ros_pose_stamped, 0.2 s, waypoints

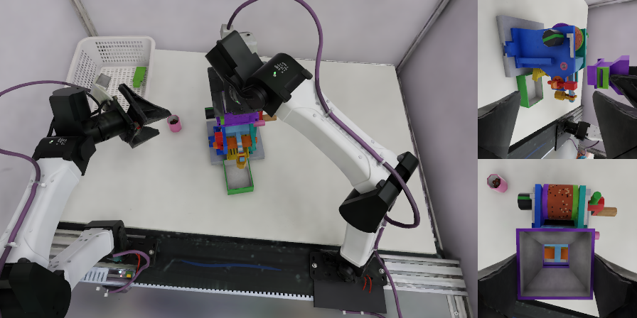R 310 13 279, 65 19 -73, 25 -97 -2, 74. L 276 204 233, 72 -58 -39, 6 -50 87, 84. Camera -122 -14 829, 46 2 -89, 7 -100 1
right_pose: {position: {x: 0.3100, y: 0.0128, z: 0.2788}, orientation: {x: -0.924, y: -0.116, z: -0.361, w: 0.057}}
right_gripper: {position: 0.0739}
left_pose: {position: {x: 0.2756, y: 0.2044, z: 0.2330}, orientation: {x: 0.803, y: 0.221, z: 0.322, w: 0.450}}
left_gripper: {position: 0.0839}

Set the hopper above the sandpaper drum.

right_pose: {position: {x: 0.3165, y: 0.0124, z: 0.2706}, orientation: {x: -0.921, y: -0.108, z: -0.373, w: 0.040}}
right_gripper: {position: 0.0331}
left_pose: {position: {x: 0.2756, y: 0.2042, z: 0.2328}, orientation: {x: 0.803, y: 0.220, z: 0.322, w: 0.451}}
left_gripper: {position: 0.0853}
